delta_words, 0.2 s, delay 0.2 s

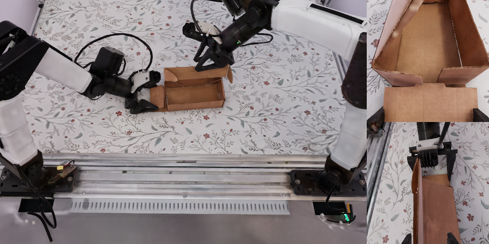R 52 577 468, -70 70 -15, -6 15 99, 35. L -80 731 452, 82 57 7, 8 0 -100, 81. Camera 750, 2 90 45, 100 -2 0

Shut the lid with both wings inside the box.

R left 6 down 19 near 9 tipnear 1 tipright 1 open 1 L right 0 close 11
